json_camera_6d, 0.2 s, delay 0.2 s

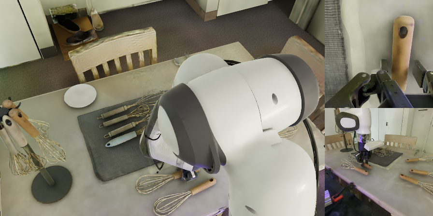R 70 232 1022, -9 65 75, 36 72 -59, 41. Camera 958, 0 -63 -77
{"arm": {"position": [0.070, 0.232, 1.022], "rotation": [0.929, -0.219, 0.299, 0.360, 0.723, -0.589], "gripper": 0.041}}

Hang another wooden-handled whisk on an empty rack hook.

{"arm": {"position": [0.070, 0.233, 1.024], "rotation": [0.929, -0.219, 0.299, 0.361, 0.724, -0.588], "gripper": 0.041}}
